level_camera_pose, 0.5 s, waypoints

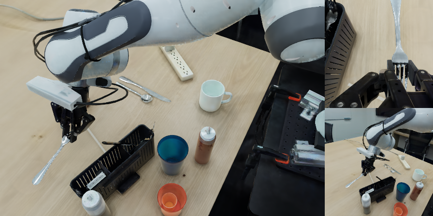R -261 664 401, -24 86 -46, -87 2 49, 25. Camera 782, 0 80 60, 100 0 0
R435666350476586454413502549025

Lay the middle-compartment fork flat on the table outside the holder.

R432684350474582449411500545000
